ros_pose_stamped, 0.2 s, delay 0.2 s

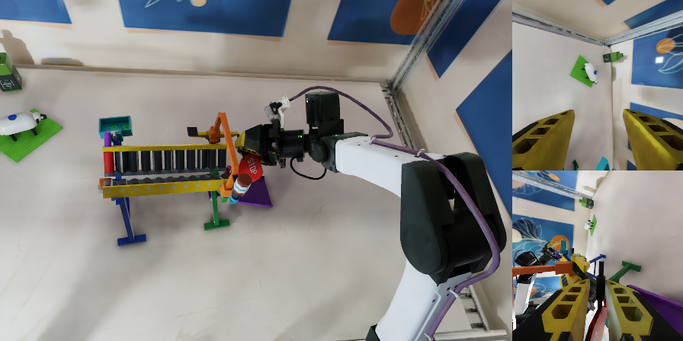R 417 -71 125, 17 93 -33, 13 -35 -93, 19. L 375 391 224, 74 21 -64, 66 -5 75, 61. Camera -1 -2 699, 53 -14 -84, -8 -99 12
right_pose: {position: {x: 0.4173, y: -0.0713, z: 0.1253}, orientation: {x: -0.815, y: -0.004, z: -0.108, w: 0.569}}
right_gripper: {position: 0.0187}
left_pose: {position: {x: 0.3748, y: 0.3905, z: 0.2239}, orientation: {x: 0.626, y: 0.654, z: 0.366, w: 0.214}}
left_gripper: {position: 0.0613}

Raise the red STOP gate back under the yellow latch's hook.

right_pose: {position: {x: 0.4248, y: -0.0795, z: 0.1292}, orientation: {x: -0.817, y: 0.015, z: -0.104, w: 0.566}}
right_gripper: {position: 0.0172}
left_pose: {position: {x: 0.3748, y: 0.3905, z: 0.2241}, orientation: {x: 0.627, y: 0.654, z: 0.367, w: 0.214}}
left_gripper: {position: 0.0617}
